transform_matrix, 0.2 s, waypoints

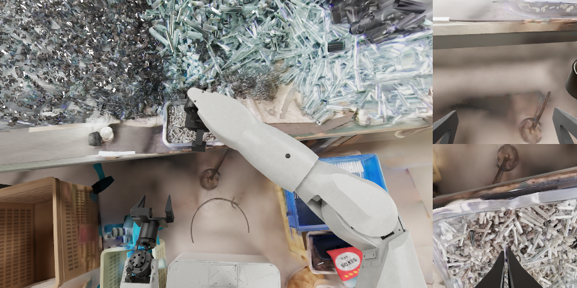R 675 81 632, 0 -1 -100, 6 100 -1, 3. L 435 244 555, 92 0 -40, 2 -100 3, 89. Camera 398 8 1378, 28 4 -96, 4 -100 -3
right matrix: -0.998 0.058 0.003 0.675 0.058 0.998 -0.010 0.081 -0.004 -0.009 -1.000 0.632; gripper: 0.003
left matrix: 0.397 0.017 0.918 0.435 0.032 -0.999 0.004 0.244 0.917 0.028 -0.398 0.555; gripper: 0.089

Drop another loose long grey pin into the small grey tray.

right matrix: -0.992 0.126 0.003 0.654 0.126 0.992 -0.009 0.057 -0.004 -0.009 -1.000 0.636; gripper: 0.000
left matrix: 0.397 0.017 0.918 0.436 0.032 -0.999 0.005 0.242 0.917 0.027 -0.398 0.556
